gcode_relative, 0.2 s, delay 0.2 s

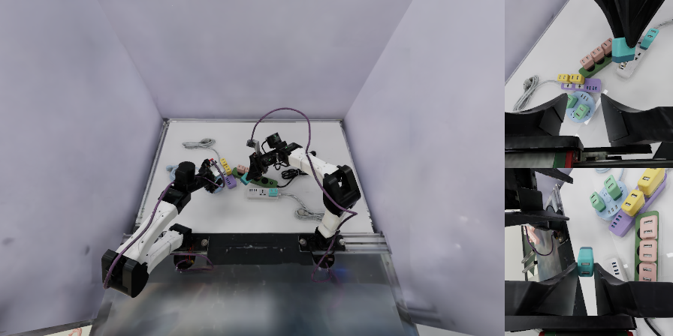R 261 20 165, -13 86 -49, 71 -27 -65, 26. L 258 157 179, 63 -65 -43, -77 -57 -28, 64. Camera -167 11 944, 52 -1 -86, -1 -100 0

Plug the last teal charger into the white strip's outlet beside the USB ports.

T1 G91 G1 X-3.6 Y-8.5 Z-1.1 A-4.5 B-5.1 C4.3 S0.0
T2 G91 G1 X-0.1 Y-0.4 Z1.0 A0.0 B0.1 C-0.2 S63.8
